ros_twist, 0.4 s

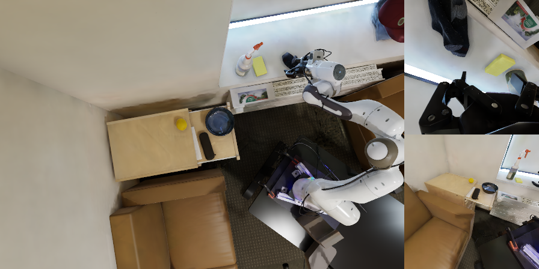R 510 -523 201, 50 -13 -86, 19 98 -3, 89. Camera 624 148 1579, 5 -4 -100, -81 -58 -2

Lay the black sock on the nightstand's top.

twist: {linear: {x: -0.129, y: -0.133, z: -0.074}, angular: {x: 0.05, y: 0.22, z: 0.23}}
gripper: {position: 0.089}
